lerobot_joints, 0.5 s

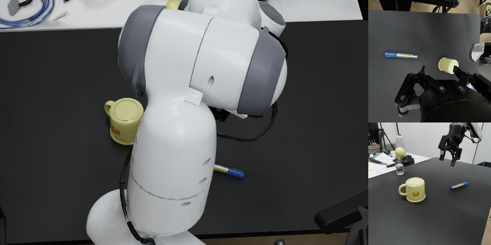R joints -42 12 23 -134 29 128 -28, 456 -60 148, -7 50 -86, 23 85 47, 89. Camera -409 -29 1241, 61 -2 -79, -3 -100 0
{"j1.pos": -41.7, "j2.pos": 12.2, "j3.pos": 22.7, "j4.pos": -133.9, "j5.pos": 29.1, "j6.pos": 128.2, "j7.pos": -28.3, "grip.pos": 100}

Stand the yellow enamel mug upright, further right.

{"j1.pos": -39.8, "j2.pos": 26.4, "j3.pos": 22.0, "j4.pos": -122.1, "j5.pos": 45.1, "j6.pos": 117.4, "j7.pos": 22.2, "grip.pos": 100}
